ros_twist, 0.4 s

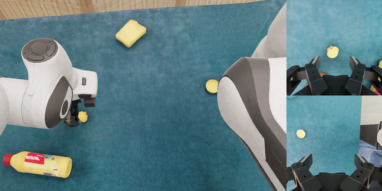R 327 -243 300, -1 -1 -100, -100 0 1, 85. L 424 175 79, 0 -1 -100, -100 0 0, 61. Camera 104 -11 873, 41 -2 -91, -4 -100 0

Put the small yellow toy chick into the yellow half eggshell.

right_twist: {linear: {x: 0.000, y: 0.000, z: 0.000}, angular: {x: 0.00, y: 0.00, z: 0.00}}
right_gripper: {position: 0.085}
left_twist: {linear: {x: 0.000, y: 0.000, z: 0.003}, angular: {x: 0.00, y: 0.01, z: 0.00}}
left_gripper: {position: 0.061}
